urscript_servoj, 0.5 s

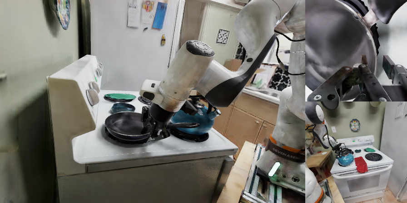R joints 18 13 37 -123 -49 136 9, 399 447 30, 42 -8 -91, -89 15 -42, 31. Camera 104 813 320, 59 -74 -32, -75 -65 13
servoj([0.3151, 0.2295, 0.6514, -2.1527, -0.8521, 2.3781, 0.1542])
rq_move(165)

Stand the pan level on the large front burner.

servoj([0.3219, 0.2666, 0.6487, -2.1181, -0.8672, 2.3654, 0.1734])
rq_move(255)
